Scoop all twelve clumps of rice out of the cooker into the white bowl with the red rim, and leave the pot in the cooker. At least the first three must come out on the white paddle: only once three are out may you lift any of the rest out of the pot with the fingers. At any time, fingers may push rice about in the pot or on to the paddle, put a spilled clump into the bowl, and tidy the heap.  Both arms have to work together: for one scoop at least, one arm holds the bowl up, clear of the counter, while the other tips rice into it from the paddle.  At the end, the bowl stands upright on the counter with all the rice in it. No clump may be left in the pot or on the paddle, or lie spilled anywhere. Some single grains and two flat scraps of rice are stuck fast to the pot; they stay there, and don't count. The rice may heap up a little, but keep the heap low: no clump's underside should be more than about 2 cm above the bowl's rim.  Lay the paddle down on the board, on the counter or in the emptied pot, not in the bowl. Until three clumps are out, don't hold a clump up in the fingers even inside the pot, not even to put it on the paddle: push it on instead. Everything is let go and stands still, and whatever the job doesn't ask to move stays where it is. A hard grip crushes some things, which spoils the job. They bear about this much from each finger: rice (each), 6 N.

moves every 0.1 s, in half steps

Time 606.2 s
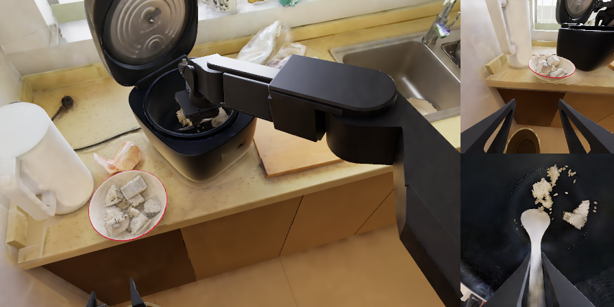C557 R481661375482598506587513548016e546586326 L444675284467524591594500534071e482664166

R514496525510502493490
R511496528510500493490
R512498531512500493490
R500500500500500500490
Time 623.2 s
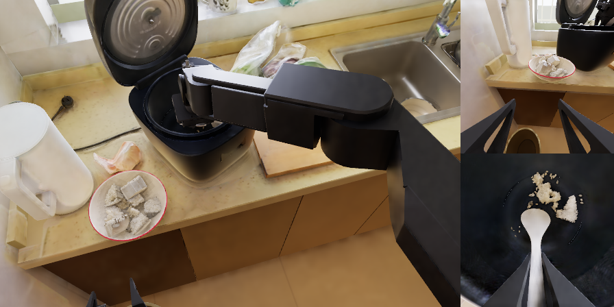C557 R480660375488597520595506529016e546588326 L444675284467524591594500534071e482664166

R506492508
R507498506
R505500504
R505500504
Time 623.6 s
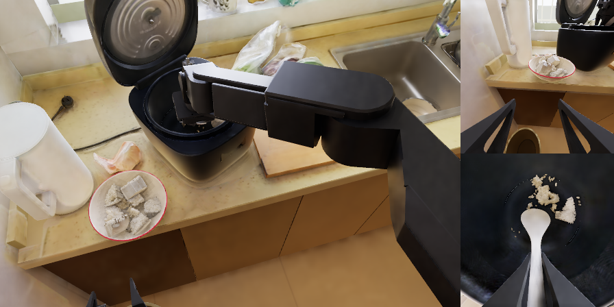C557 R481659375487597520596506529016e546587326 L444675284467524591594500534071e482664166

hold
hold
hold
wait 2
R499492498504502499490
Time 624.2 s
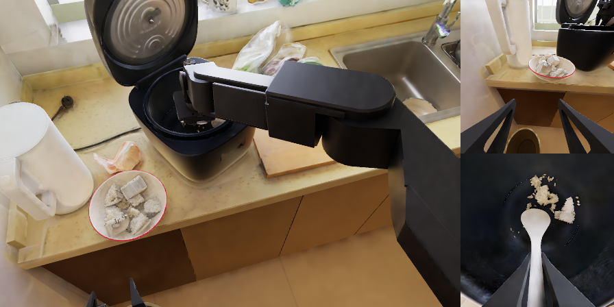C557 R481659376488597521596506528016e547587326 L444675284467524591594500534071e482664166

R498484493511502499490
R495482494516498501490
R493488496516496503490
R496496501516498503490
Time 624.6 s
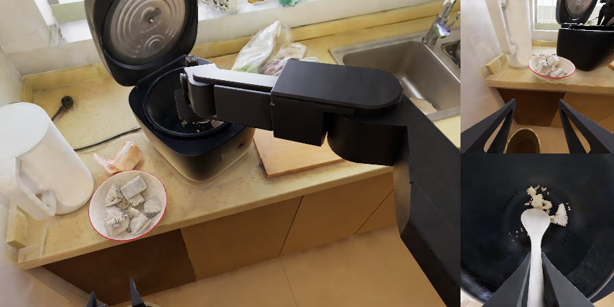C557 R482656377489594531597503526016e549586327 L444675284467524591594500534071e482664166

R498500506515498504490
R498500514499496502490
R498500520488496499490
R500496535488502497490
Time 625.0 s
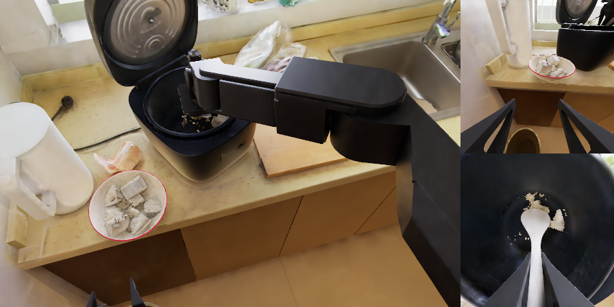C557 R484656381487595529596504528016e549586327 L444675284467524591594500534071e482664166

R490488528493500496490
R482486518497500497490
R485496510
R489504509e481512493
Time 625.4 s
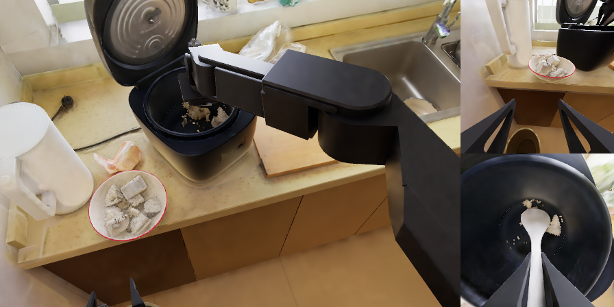C557 R484654387489596527596503527016e544585325 L444675284467524591594500534071e482664166

R488508507
R481514501
R480522496
R481526493
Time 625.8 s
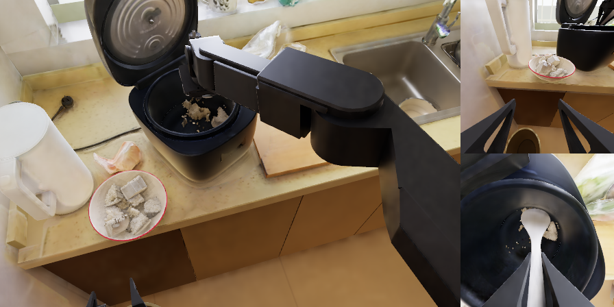C557 R484652391489595528596503527016e541585324 L444675284467524591594500534071e482664166

R485526487
R486524483
R485522481
R483522480
R483520480
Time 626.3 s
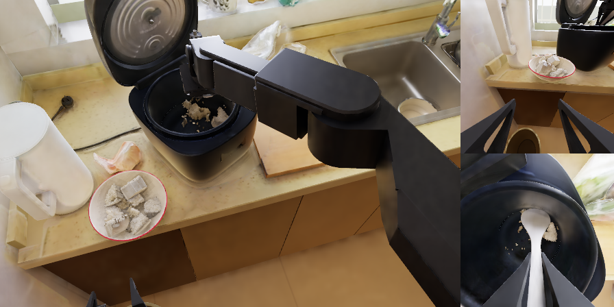C557 R484653391489595528596503526016e540585324 L444675284467524591594500534071e482664166

R483522480
R484518483
R490508491
hold
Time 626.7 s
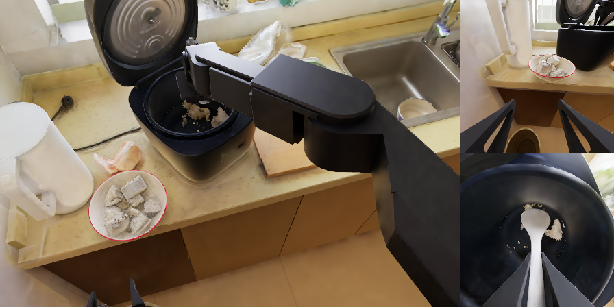C557 R482656389489596526596504528016e539587324 L444675284467524591594500534071e482664166

hold
hold
R501502502
R500504506
R501510504
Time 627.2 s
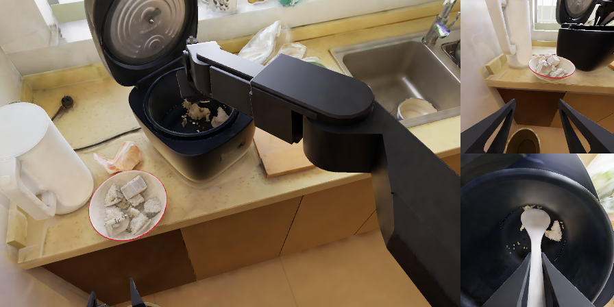C557 R482655390489596527596504528016e539587323 L444675284467524591594500534071e482664166

R501514498
R500516494
R499512496
R499510498
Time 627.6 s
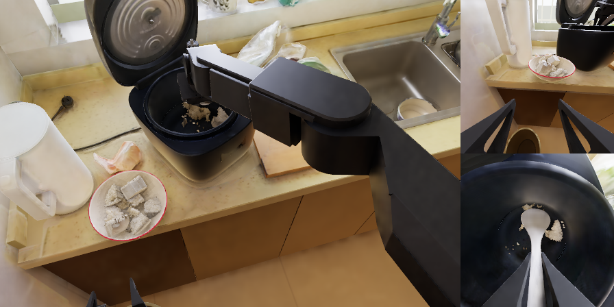C557 R482657389489596526596504527016e538588323 L444675284467524591594500534071e482664166

R499512498
R499514496
R498514493502500501490
R497512495
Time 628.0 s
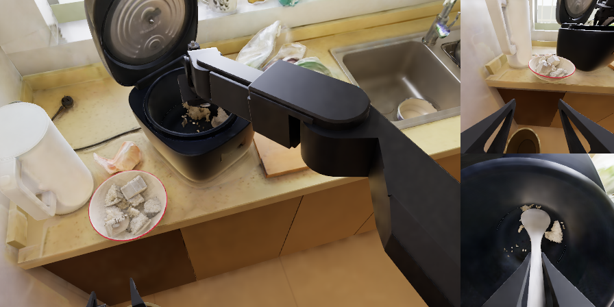C557 R482659389489595528596504527016e538589323 L444675284467524591594500534071e482664166

R500512494498498501490
R503512497
R505510497496500499490
R506512495
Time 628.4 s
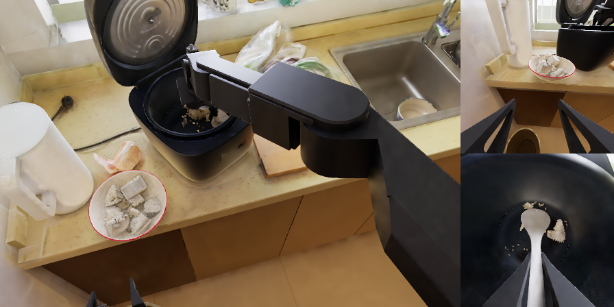C557 R482660389488596526596504528016e538590323 L444675284467524591594500534071e482664166

R506514495
R502512494
R503510497
R503508497
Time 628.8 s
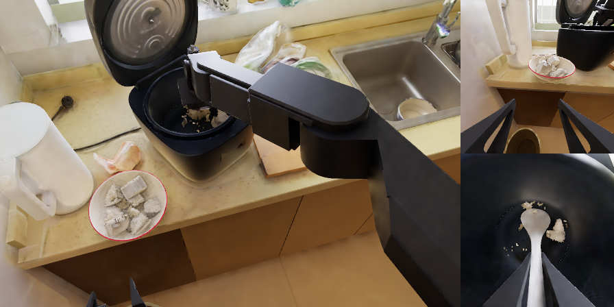C557 R482661389488596526596504527016e538590323 L444675284467524591594500534071e482664166

R501508496e510508503
R501508496
R500508494
R502504499
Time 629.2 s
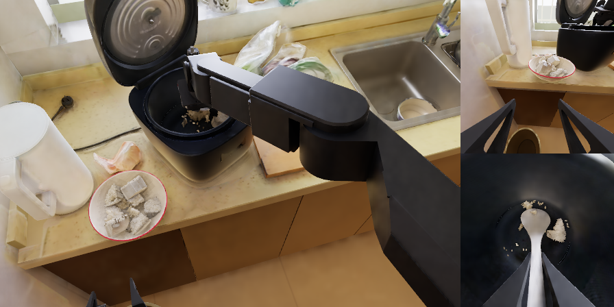C557 R482661388488596526596504527016e538591323 L444675284467524591594500534071e482664166

hold
hold
R502502494
R497502489500496500490
R498502487498494501490
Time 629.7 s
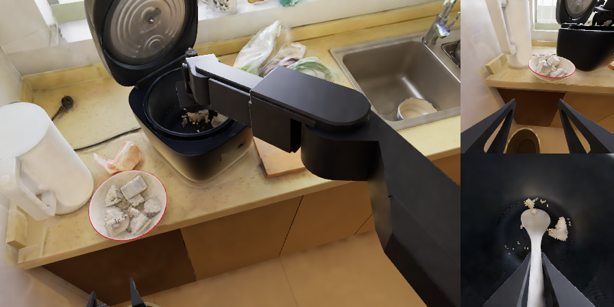C557 R481661387488596526596504529016e539591323 L444675284467524591594500534071e482664166

R503500490496496501490
R502498492492496500490
R500494492490494497490
R500500500500500500490
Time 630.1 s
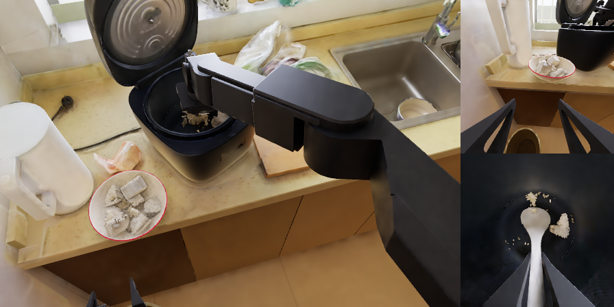C557 R482661385488597522595505531016e540591324 L444675284467524591594500534071e482664166

R500500500500500500490
R499500496
hold
hold
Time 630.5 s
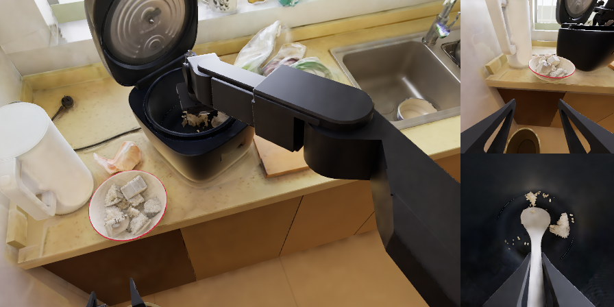C557 R482662385488597521595505531016e540591324 L444675284467524591594500534071e482664166

hold
R499496498
R494494492499502496490
R490492491
R490488491501496498490
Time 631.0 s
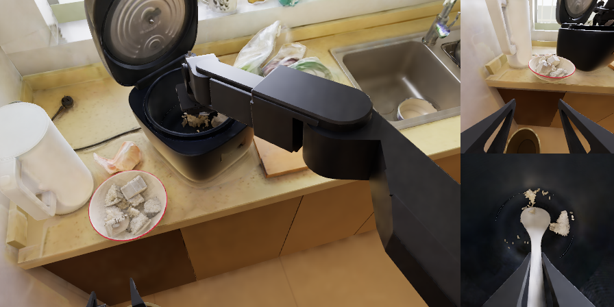C557 R482662384490597520595504530016e540591324 L444675284467524591594500534071e482664166

R489486488498494499490
R491482489496492499490
R492482491494492498490
R494482492496494501490
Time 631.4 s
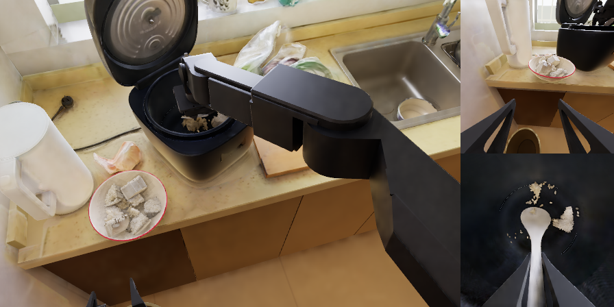C557 R481661381490598515594505534016e540590324 L444675284467524591594500534071e482664166

R495484494498496501490
R495482494496494501490
R497480497494494500490
R499478502496496499490
